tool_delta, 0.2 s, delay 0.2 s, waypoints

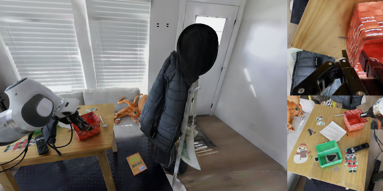R -287 403 501, 34 84 43, -69 -9 72, 25. Camera 478, 1 39 92, 100 -1 0

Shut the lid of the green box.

R499500499500502500507
